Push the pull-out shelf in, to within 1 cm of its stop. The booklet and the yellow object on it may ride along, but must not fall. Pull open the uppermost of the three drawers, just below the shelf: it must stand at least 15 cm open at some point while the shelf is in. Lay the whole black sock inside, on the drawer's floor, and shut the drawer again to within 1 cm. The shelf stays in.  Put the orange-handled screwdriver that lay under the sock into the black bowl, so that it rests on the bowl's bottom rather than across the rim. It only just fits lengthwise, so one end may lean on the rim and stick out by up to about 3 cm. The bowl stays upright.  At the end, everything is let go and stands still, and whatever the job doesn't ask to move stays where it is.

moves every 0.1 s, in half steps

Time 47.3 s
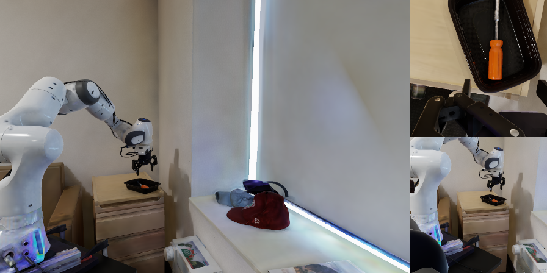C507 R412604620492594532581488557089e369493502

R497492486
R500496491
R500498496
hold
R502504504
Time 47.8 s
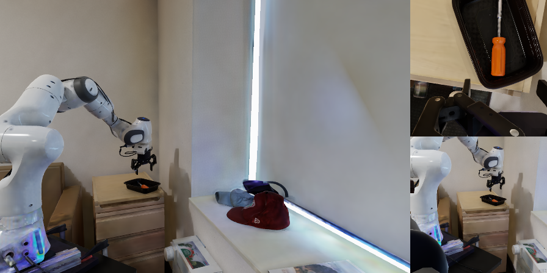C507 R411603617492595531581488557089e368491501

R502504504
R503502505
R503502505
R502502504
R503502505
R502502504
R503502505
R502502504
R502502504
R502502504
R502502504
R502502504
R502502504
R502502504
R502502504
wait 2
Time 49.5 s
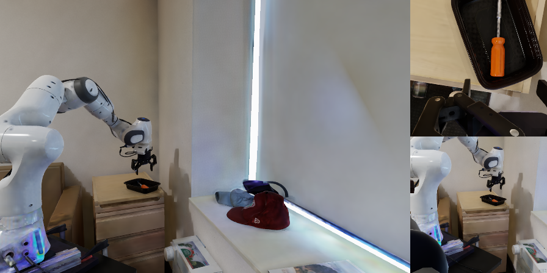C507 R412603618492595531581488557089e368492501

done
